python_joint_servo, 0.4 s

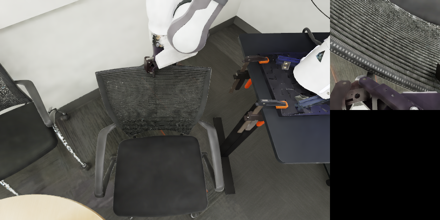R joints 1 35 -9 -123 10 157 49, 544 -87 166, -2 0 -100, 91 40 -2, 88. Camera 560 415 755, -2 -48 -87, -100 4 0
arm.servo_j([0.011, 0.618, -0.156, -2.151, 0.172, 2.745, 0.863])
arm.gripper.move(0.088)

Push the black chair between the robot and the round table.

arm.servo_j([0.110, 0.523, -0.188, -2.290, 0.239, 2.791, 1.075])
